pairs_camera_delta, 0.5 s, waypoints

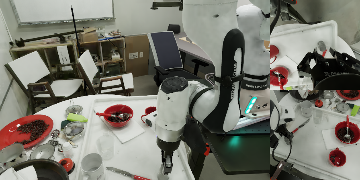R 109 275 595, 1 86 51, -9 51 -86, 55. Camera 626, 0 -86 -51

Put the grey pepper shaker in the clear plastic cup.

position x=+0 y=+12 z=+7 rotation rx=-0.1 ry=-0.3 rz=+0.1 grip=-1
